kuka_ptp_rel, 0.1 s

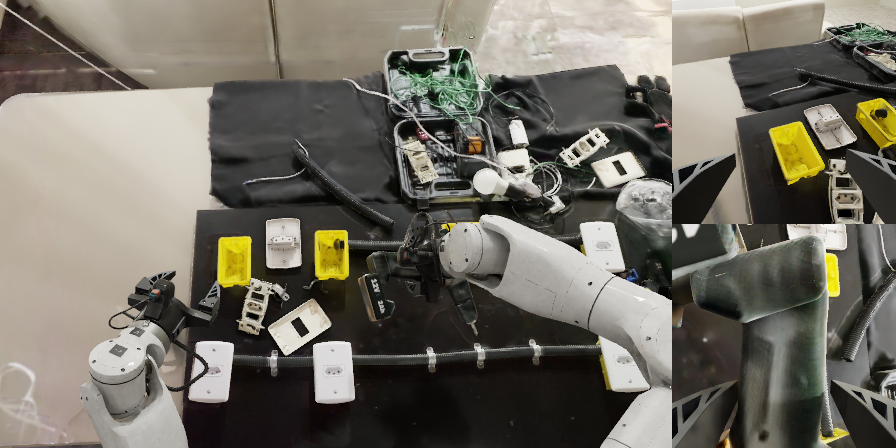R joints 13 -47 -35 -92 48 25 31, 501 -124 159, 27 33 -90, 96 -6 27, 64. L joints 91 -84 -117 -118 26 51 -64, 470 291 198, 79 -27 -55, -31 -95 1, 90. Camera 67 57 1244, 44 -3 -90, -5 -100 1

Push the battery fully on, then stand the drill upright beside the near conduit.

R: PTP_REL {A1 1.16, A2 2.75, A3 -0.77, A4 -3.27, A5 -3.03, A6 -2.27, A7 -1.35}
R: GRIP(23.3)
